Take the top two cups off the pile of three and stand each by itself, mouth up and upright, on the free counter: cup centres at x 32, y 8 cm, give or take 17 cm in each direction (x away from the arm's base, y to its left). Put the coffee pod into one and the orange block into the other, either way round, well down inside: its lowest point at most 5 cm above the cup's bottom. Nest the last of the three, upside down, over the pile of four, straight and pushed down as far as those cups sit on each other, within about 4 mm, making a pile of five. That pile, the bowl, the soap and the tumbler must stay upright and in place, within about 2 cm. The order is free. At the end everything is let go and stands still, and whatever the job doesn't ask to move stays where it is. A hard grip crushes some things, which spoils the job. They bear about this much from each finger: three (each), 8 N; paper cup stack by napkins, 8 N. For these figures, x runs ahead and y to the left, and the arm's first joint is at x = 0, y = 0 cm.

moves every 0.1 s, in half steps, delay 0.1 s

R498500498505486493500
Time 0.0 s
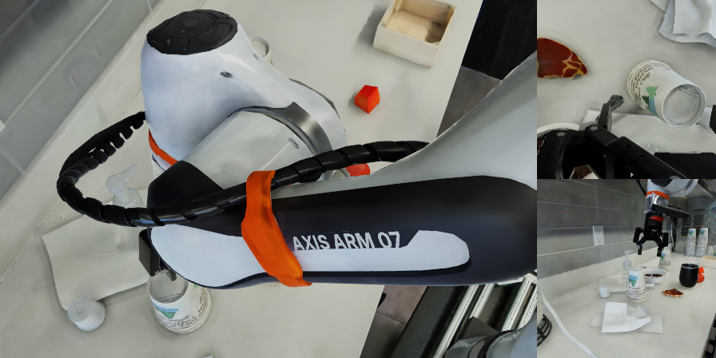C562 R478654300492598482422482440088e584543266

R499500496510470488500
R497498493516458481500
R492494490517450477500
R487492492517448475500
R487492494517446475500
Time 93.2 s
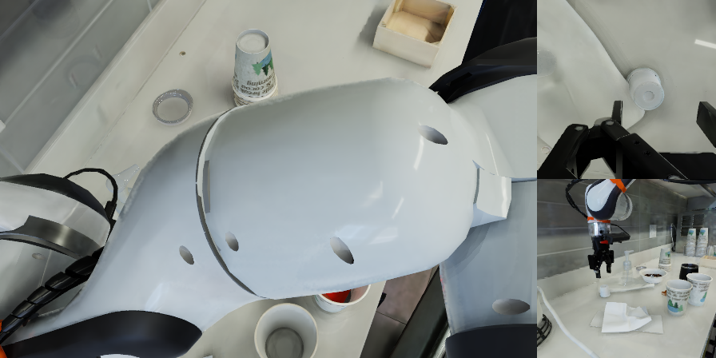C562 R429674290501600499479500402070e537560274

R496504501
hold
hold
hold
hold
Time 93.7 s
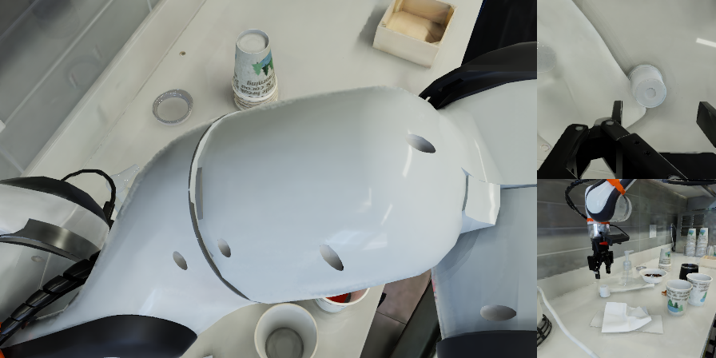C562 R429675290500600500480500402070e537560274

hold
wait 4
R502514500500500500485
R502528500500500500486
R500544500500500500489
R500552500
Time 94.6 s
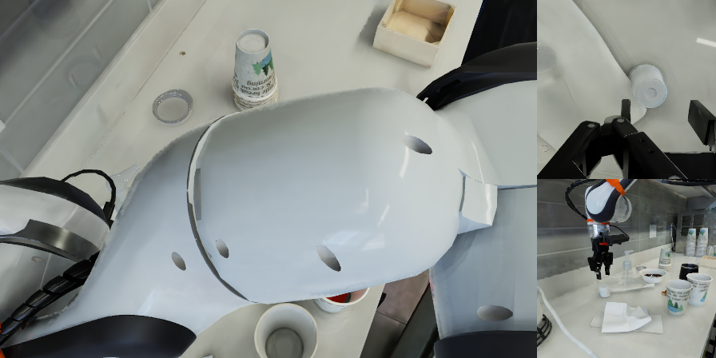C562 R428677290500600500479500402055e536561274

R502552500
R502538500
R504530501
R504524499
R504522499
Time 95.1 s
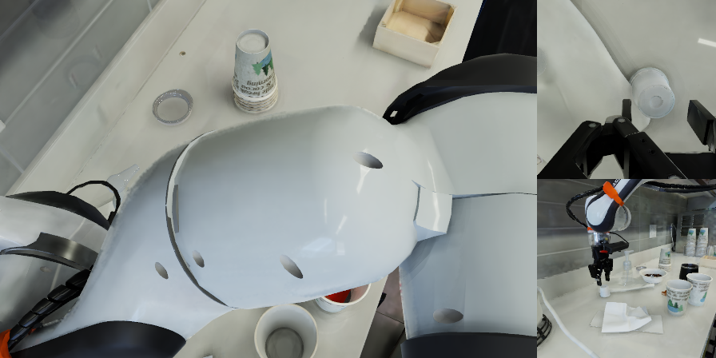C562 R428683291501600500479500402055e533564274

R504524499
R506520499
R506520499
R506522499
R506518499
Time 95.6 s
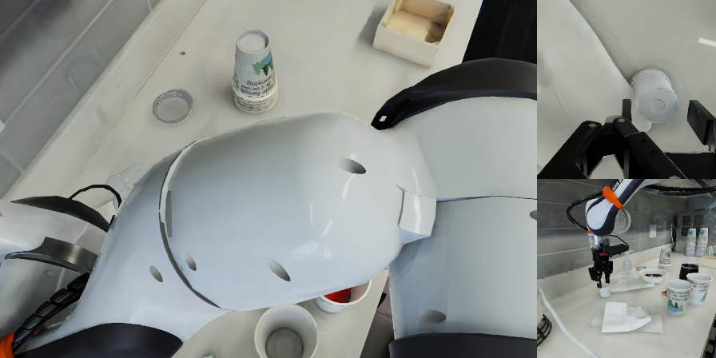C562 R428686291501600500479500402055e532565274

R506514499
R506510499
R506506499500498500464
R506504499500498500464
R504502499500498500467
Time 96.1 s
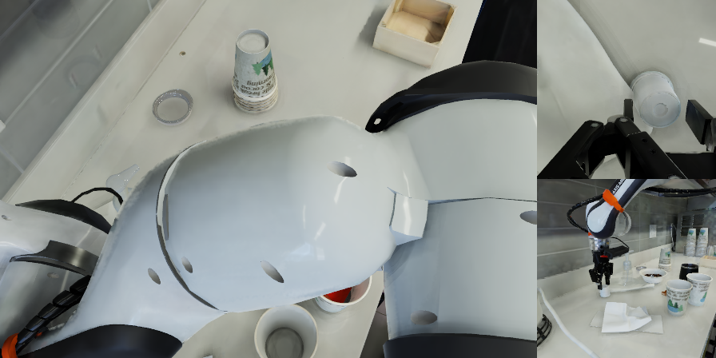C562 R428688291501600500479500402042e531565274

R504500499500500500478
R504500499500500500483
R504500499500500500483
R504500499500500500483
hold
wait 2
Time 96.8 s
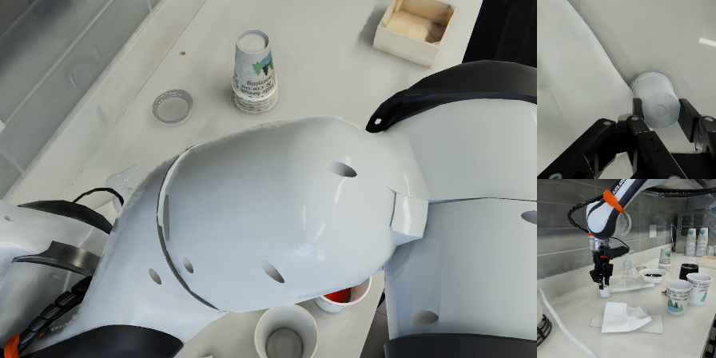C562 R428688291500600500480500402037e531565274

hold
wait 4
R503496492
R504494489
R508488479
R509484473
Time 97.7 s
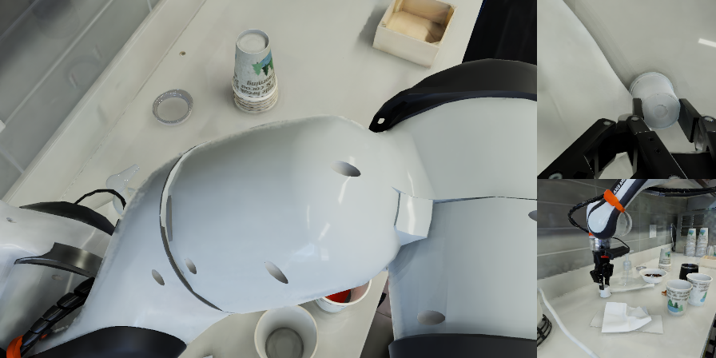C562 R429688290500600500480500402037e532564274

R512462470
R510440467
R527418476
R546404482
R573388489
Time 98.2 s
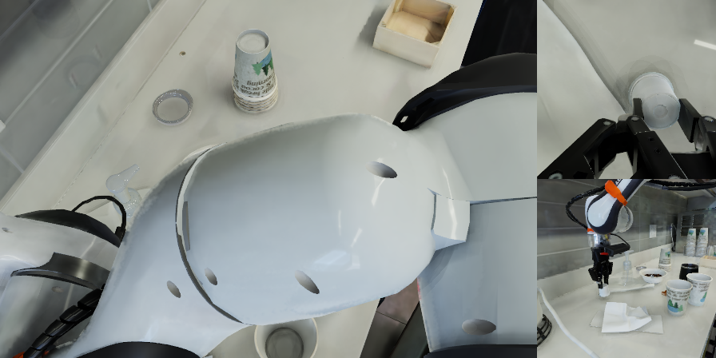C562 R431681285499600499482499402037e538560272

R591376492502504498490
R609372494
R621372494
R623394494
R618416498504502499490
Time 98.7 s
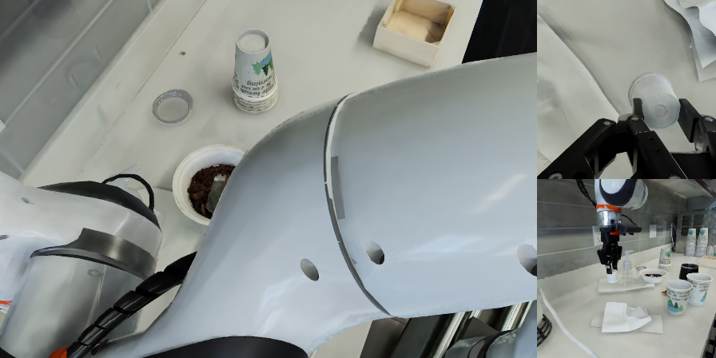C562 R447662282499600498482498402037e556549271

R614434499
R583456503
R581466503
R585474504
R595476503
